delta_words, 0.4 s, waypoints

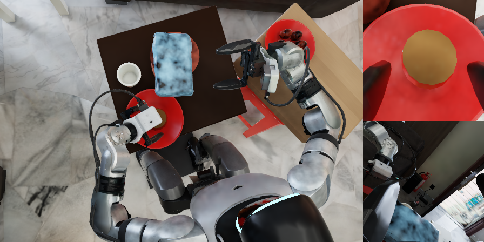R 160 587 160, -97 -9 -23, -11 -70 70, 78. L 21 806 63, 56 76 33, 51 -1 -86, 78. Camera 1615, 13 99 8, 99 -13 0

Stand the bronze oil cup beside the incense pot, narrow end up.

R right 0 open 1 L right 15 down 27 away 10 tipaway 0 close 4
